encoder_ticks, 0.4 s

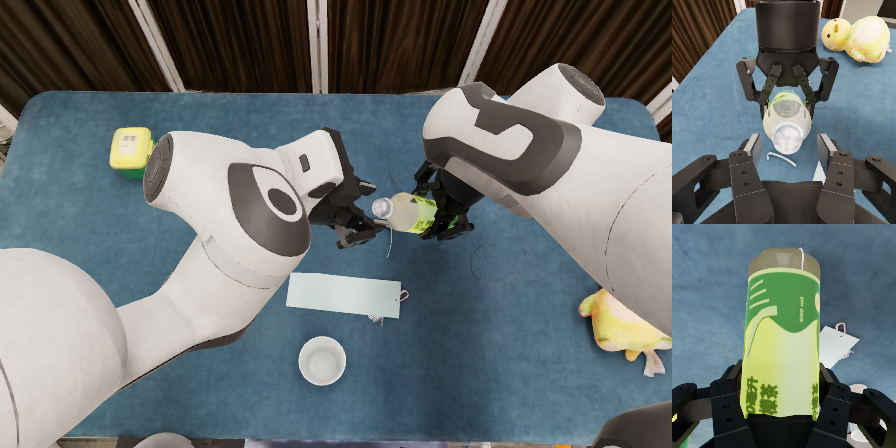R joints -5 5 10 -137 31 130 6, 453 -136 137, -16 39 -91, -93 -36 0, 55. L joints -32 -13 0 -150 -81 155 62, 417 -47 237, 26 -66 -71, -93 -37 0, 50. Camera 137 -21 859, 37 3 -93, 10 -99 0
1993,2106,2161,492,2399,3526,2118,55,1680,1903,2050,342,1126,3810,2758,50

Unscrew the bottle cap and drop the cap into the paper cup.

1992,2106,2161,492,2399,3526,2118,16,1675,1925,2048,356,1100,3817,2780,50
